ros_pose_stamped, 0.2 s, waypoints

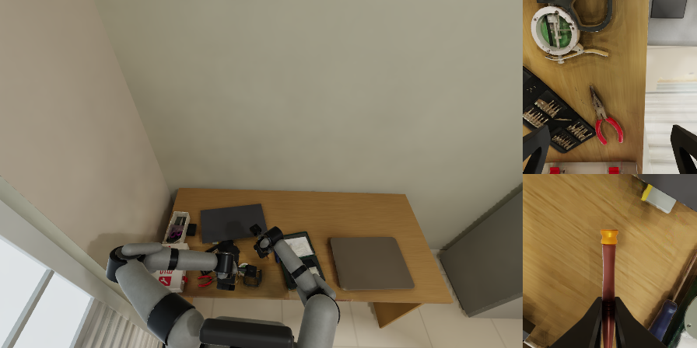R 448 -12 54, 20 16 -97, 66 -75 1, 9. L 281 116 145, 9 3 -100, -100 0 -9, 88. Camera -97 -23 1209, 67 4 -75, 9 -100 2
right_pose: {position: {x: 0.4475, y: -0.0117, z: 0.0536}, orientation: {x: -0.927, y: -0.351, z: -0.122, w: 0.039}}
right_gripper: {position: 0.0091}
left_pose: {position: {x: 0.2814, y: 0.1163, z: 0.1453}, orientation: {x: -0.707, y: 0.706, z: -0.022, w: 0.041}}
left_gripper: {position: 0.0884}

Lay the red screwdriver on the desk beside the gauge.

right_pose: {position: {x: 0.4482, y: -0.0122, z: 0.0544}, orientation: {x: -0.928, y: -0.349, z: -0.124, w: 0.039}}
right_gripper: {position: 0.0000}
left_pose: {position: {x: 0.2785, y: 0.1169, z: 0.1451}, orientation: {x: -0.707, y: 0.706, z: -0.020, w: 0.039}}
left_gripper: {position: 0.0897}
